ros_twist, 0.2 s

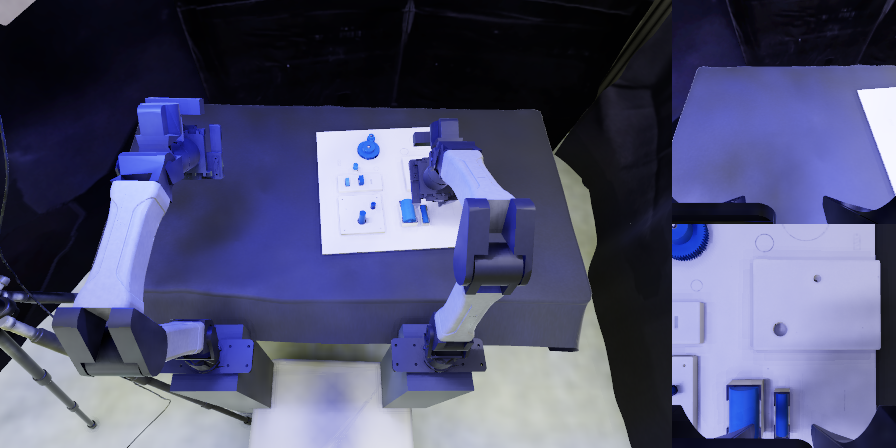R 345 -257 63, 34 0 -94, 5 -100 2, 53. L 340 247 227, 74 0 -67, -2 -100 -2, 73. Camera -162 -27 917, 47 0 -88, -1 -100 0

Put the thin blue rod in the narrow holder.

right_twist: {linear: {x: -0.023, y: 0.028, z: 0.167}, angular: {x: 0.07, y: -0.60, z: 0.04}}
right_gripper: {position: 0.050}
left_twist: {linear: {x: 0.000, y: 0.000, z: 0.000}, angular: {x: 0.00, y: 0.00, z: 0.00}}
left_gripper: {position: 0.073}
